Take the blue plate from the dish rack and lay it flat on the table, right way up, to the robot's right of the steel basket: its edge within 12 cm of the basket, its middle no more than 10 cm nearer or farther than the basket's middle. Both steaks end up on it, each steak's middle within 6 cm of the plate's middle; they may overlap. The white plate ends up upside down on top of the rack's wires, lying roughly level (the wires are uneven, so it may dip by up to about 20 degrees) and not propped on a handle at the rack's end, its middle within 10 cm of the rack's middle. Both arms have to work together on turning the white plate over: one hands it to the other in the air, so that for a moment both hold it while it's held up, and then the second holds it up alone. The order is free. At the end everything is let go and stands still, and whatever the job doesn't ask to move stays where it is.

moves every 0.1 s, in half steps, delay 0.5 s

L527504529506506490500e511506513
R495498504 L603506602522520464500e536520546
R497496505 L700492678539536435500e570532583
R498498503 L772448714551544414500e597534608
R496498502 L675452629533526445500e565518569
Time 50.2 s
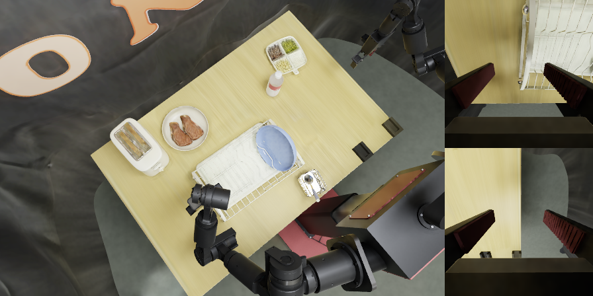C578 R649836416501600499580500560087e697802396 L484832266501600500579499561087e489805221

R496498502 L674422607531526446500e566510565
L701390616536530436500e579506572
L667396587528524447500e569504560
L567450531511510476500e529500526
L512484507503502495500
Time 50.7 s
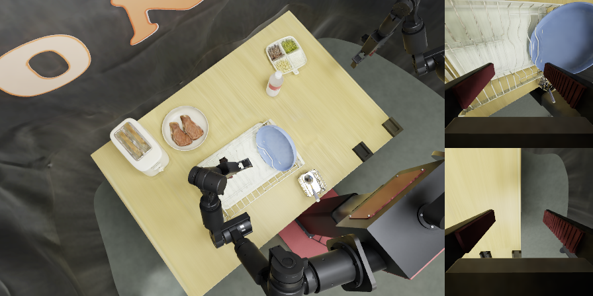C578 R649836416501600499580500560086e698802396 L524829299546587519579450536087e501810233

L497496501
L496496500
L496496500
L496496500
L498496499
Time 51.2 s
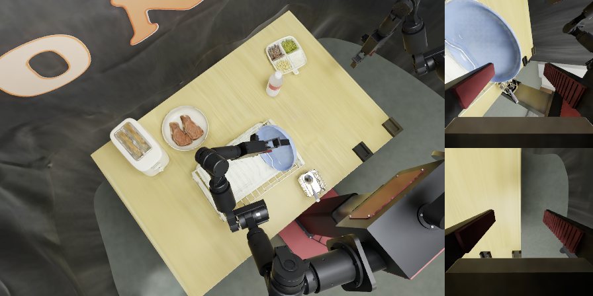C578 R649836416501600499580500560086e698802396 L557811317577560523559420511087e514811245

L498498499
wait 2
L510504503500500500463
L520510509500500500463
L525512509500500500471
L526512510500500500491
L525514509500500500506e497504489
L516508504e487502486
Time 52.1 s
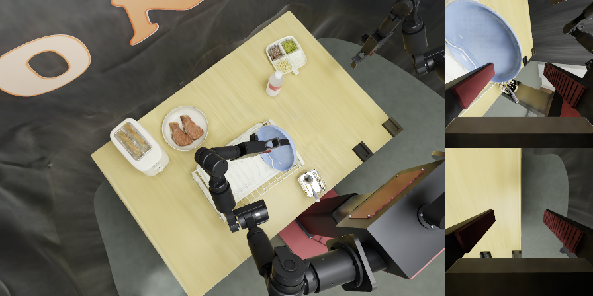C578 R649836416501600499580500560086e698802396 L557811317577560524559420511083e514812245

L514512503499500502483
L518516505499500502483
L522516506500500500487
L524516507e497506485
L524518507e493504484
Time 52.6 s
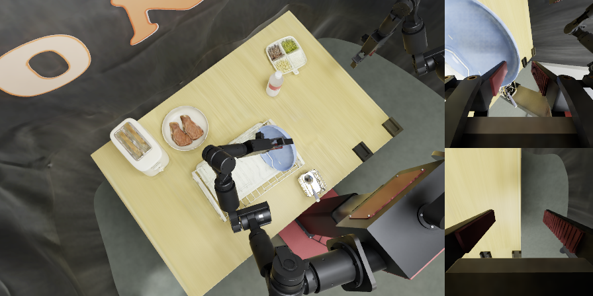C578 R649836416501600499580500560086e698802396 L563814320577560523559420511048e517813244

L512514502
L504504500500500500472
L502500501500500500472
L500500500500500500482
hold
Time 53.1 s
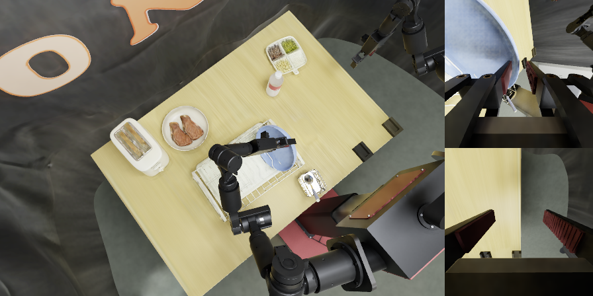C578 R649836416501600499580500560086e698802396 L568818322576560524559420511028e517814242

hold
hold
L492494493504500493497
L482490487510500487497
L478488485512500484497e484514459
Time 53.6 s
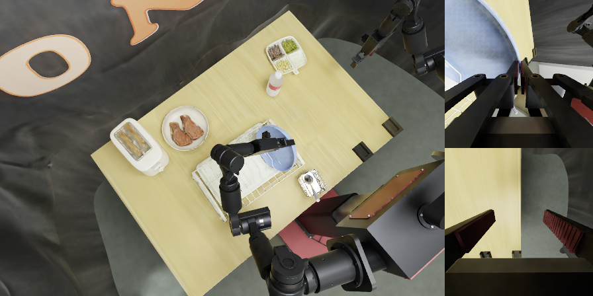C578 R649836416501600499580500560086e698802396 L569818322576560524559420510004e516815240

L478488485510500483497e482512458
L477488484511500485497
L477488484512500484497
L477488484512500484497
L478490485509498484497
L480488486512498484497
L480488486513500482497
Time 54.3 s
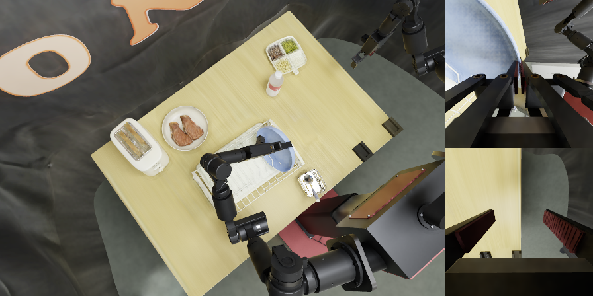C578 R649836416501600499580500560086e698802396 L564815318583547528549413503004e515817233

L478488485513500482497e498508471
L485492489507500488497e494504478
L495492497504500493497
L503488502506500494497
L507482504505500496497
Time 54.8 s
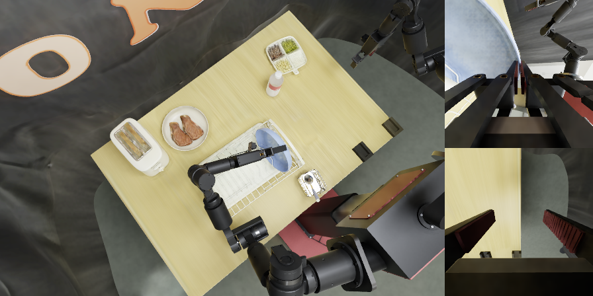C578 R649836416501600499580500560086e697802396 L559812315589531533535407494004e515820226

L506480506
L509456508498500503497
L513434510496500507497
L513414510497502514497
L513406510495502518497
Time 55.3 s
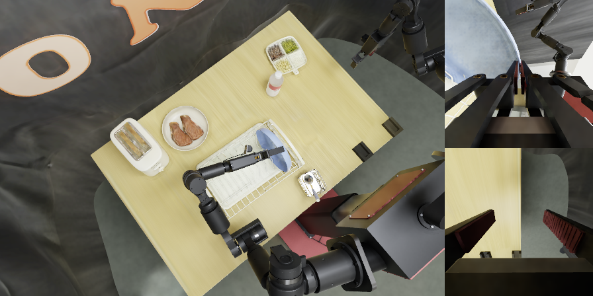C578 R649836416501600499580500560086e697802396 L557810314591523534528405490004e514820224

L508420507500502512497
L501440503504502505497
L498450499502502504497
L500450500504504505497
L500470500504504505497
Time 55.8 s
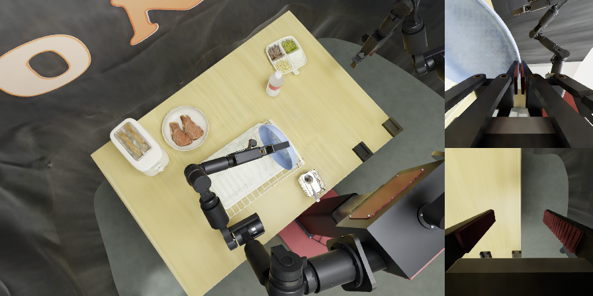C578 R649836416501600499580500560086e697802396 L560793316589531532534406496004e510816232

L500490500
hold
hold
hold
hold
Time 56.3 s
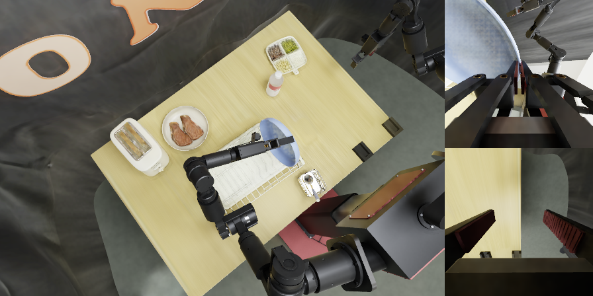C578 R649836416501600499580500560086e697802396 L561780316589534531537407493004e504809240

L502502501501502503497e499498502
L509512500506504510497e494492506
L517526498511510522497e488486509
L523542499514516533497e481474517
L524554498518522545497e475464525
L521566496521528553497e473456528
L512576495522534558497e471450532
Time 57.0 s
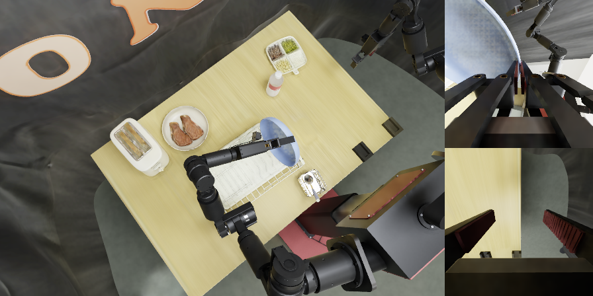C578 R649836416501600499580500560086e697802396 L562781316588536530540409492004e503807242

L498584495523538561497e469446531
L482590495523542566497e470442529
L465594494521544569497e472438530
L447590493518546570497e474438529
L431584493513548570497e478438527
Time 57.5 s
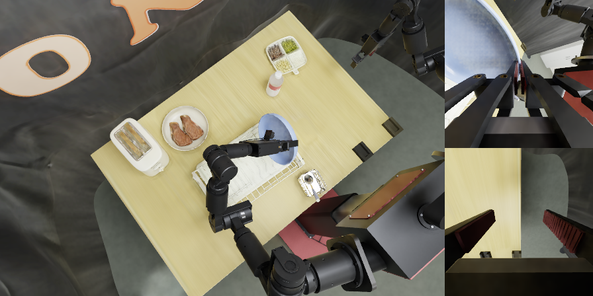C578 R649836416501600499580500560086e697802396 L567796315574564521567435465004e497799247

L418576495510548568497e480438523
L409566494506548563497e482440520
L402556495500546560497e484444516
L401544497499540555497e487448515
L405532497496534548497e489456512
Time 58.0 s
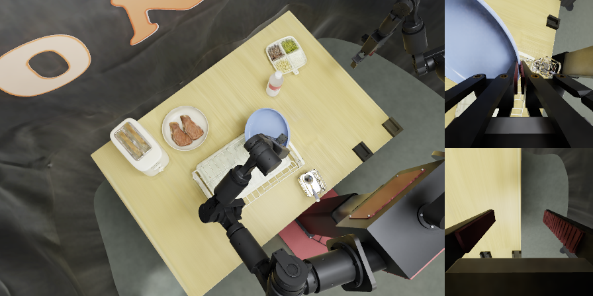C578 R649836416501600499580500560086e697802396 L558819313531594513567488427004e491784254

L415522496494530543497e492462509
L429514496495524534497e493468508
L446508497495518525497e495478504
L466504499497510514497e498486503
L486500501499504506497e499494502
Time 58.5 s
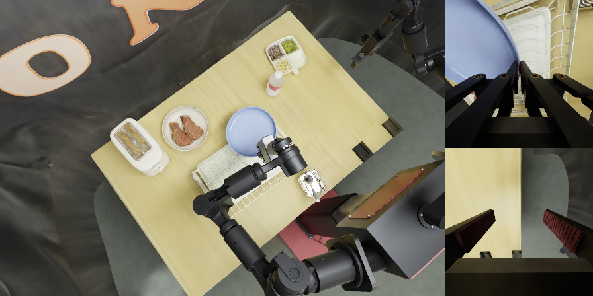C578 R649836416501600499580500560086e697802396 L537832311490599510535513407004e487772258

L495500502
hold
hold
hold
R483502497499502502500e490500497
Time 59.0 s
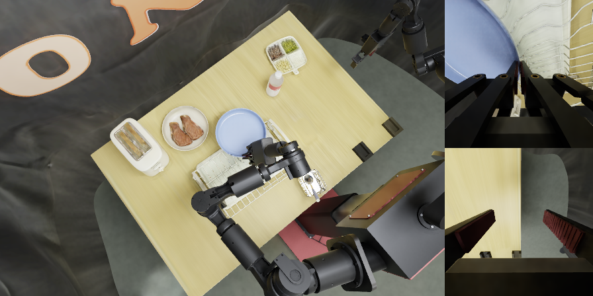C578 R649836416501600499580500560086e697802396 L523836310469595510515515402004e486766259

R434508486493504508500e461502487
R368516469489506515500e421502474
R309516444486506517500e382496456
R266510414486504517500e353482442
R241498381491500516500e340464425
R236482353498492512500e337444410
R248466332507486511500e343426400
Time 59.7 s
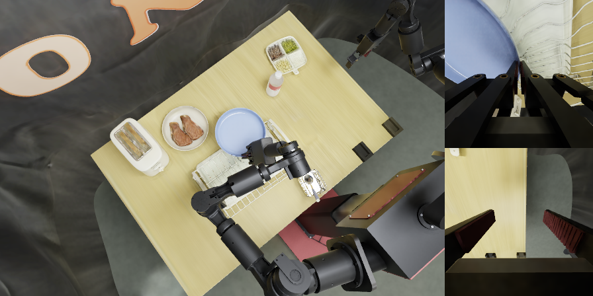C578 R640837415497600496581505558086e691801394 L523836310469594510515515402004e486766259

R275452325516484512500e365416394
R311446331524484511500e389414396
R354446353526484510500e416418404
R397454389525486509500e442436424
R442470433515492506500e468460452
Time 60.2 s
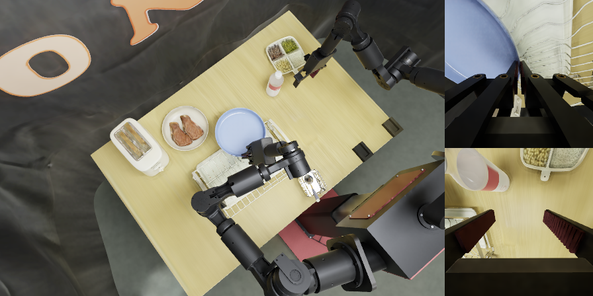C578 R574837385483598491581519556086e654792375 L523836310469594510515515402004e486766259

R477486471506496501500e489482480
R496498495
hold
hold
hold
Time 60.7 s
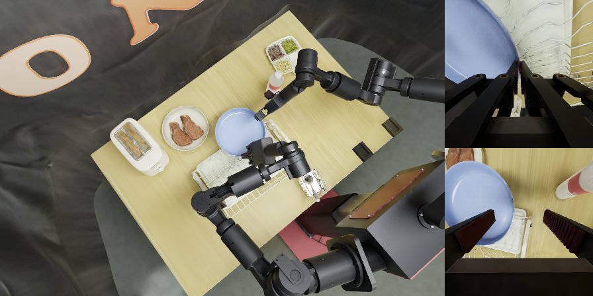C578 R540825353475597507572514568086e633776355 L523836310469594510515515402004e486766259

R496512502501500503460
R494522503501500503460
R494530506499500502460
R493528505499500502473
R494530506501500503492e510508519
R494530506e511508522
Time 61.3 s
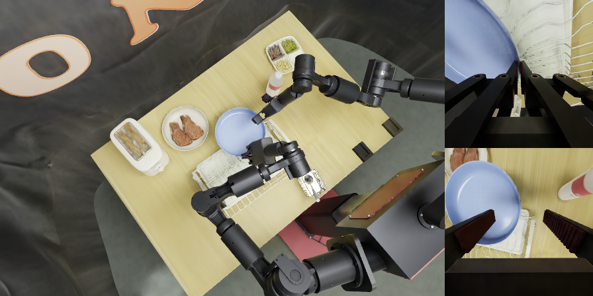C578 R539826353475596508572514568078e632775353 L523836310469594510515515402004e486766259

R495530509 Le505514498
R494526506499500502500 Le505516498
R496514502499500502469
R500504500500500500469
R500502500500500500481
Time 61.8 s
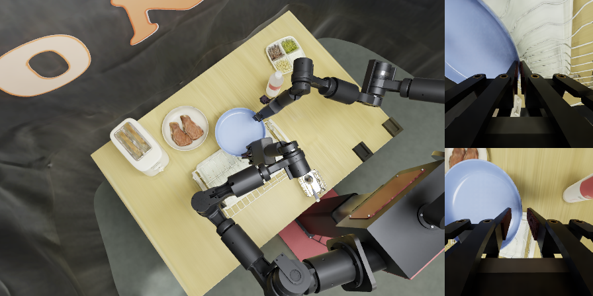C578 R537833354472596508572515568030e634778355 L523836310469594510515515402004e486766259

hold
hold
hold
L500500500500500500523
L500498500500500500523
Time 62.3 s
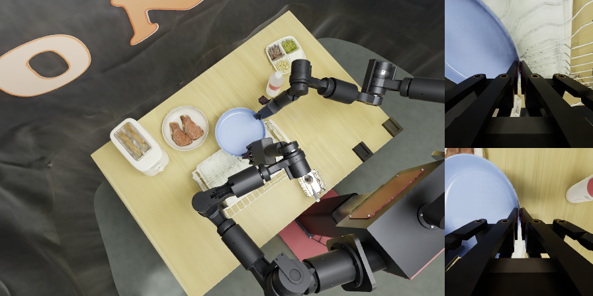C578 R536836355472596508573516567004e635779356 L523836310469594510515516402004e487768259

L500498500500498500520
L501500498500500500505
hold
hold
hold
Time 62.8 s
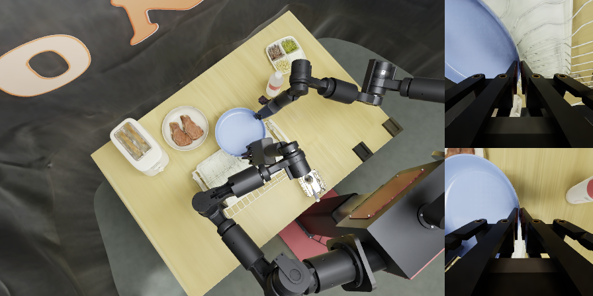C578 R536836355472596508571515569004e635779356 L523835310468594510514516402021e487768259

L503488499500500500516
L505478498500500500516
Re501494514 L505478498500500500513
Re502492517 L507476499500500500519
L507474499500500500517
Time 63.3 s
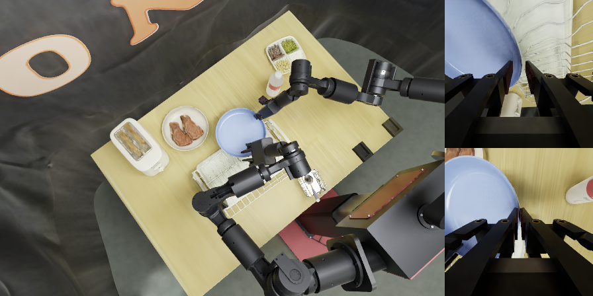C578 R536836355472596508572516568004e635779356 L523835310468594510514516402025e487768260

L507476499500500500513
R501470498 L478452519500500500512
R500440500 L448426539501500498510e487466499
R498454499 L460448530503498499509e489478499
R497482501 L486484508
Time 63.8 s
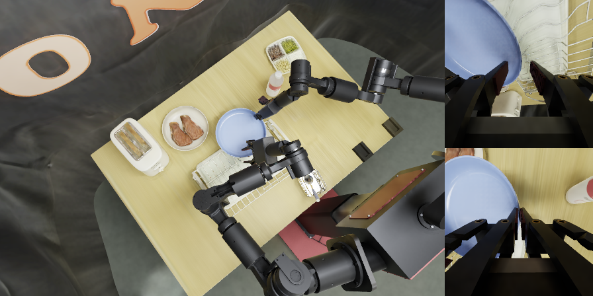C578 R536837355472596508572516568004e635778358 L524830310468594510514515402052e487765261

hold
hold
hold
L503498511504496498500e502502501
L506492542512484491500e505508503
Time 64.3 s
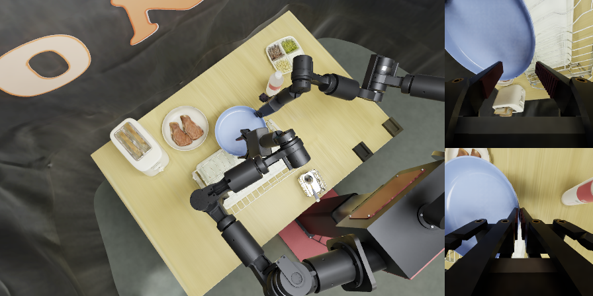C578 R536829355471595508571516568004e633774358 L517819315468594510514515402062e486761262

L502484582525468480500e508518502
L493476618535452471500e511530501
L472472638539438464500e515536502
L445476646540428458500e518544501
L410488640538420457500e519550499
L376514621533414459500e524554498
